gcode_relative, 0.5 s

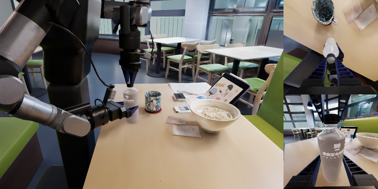R 226 -40 87, 71 71 0, 71 -71 0, 66. L 220 -45 191, 2 1 -100, 58 -81 0, 30. Camera 254 -821 468, 2 92 -39, 100 -3 0

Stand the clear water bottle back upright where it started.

T1 G91 G1 X-1.7 Y-1.7 Z0.3 A-0.1 B-0.1 C0.1 S103.3
T2 G91 G1 X-0.5 Y0.2 Z4.9 A0.0 B0.0 C0.4 S64.9
